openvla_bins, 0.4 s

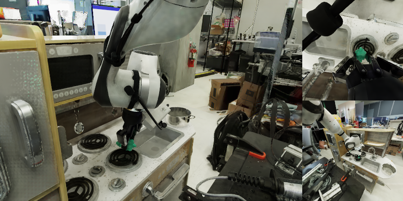R -85 157 714, -20 85 49, -45 37 -82, 37. Camera 533, 4 -93 -36

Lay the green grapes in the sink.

154 115 164 128 144 134 0
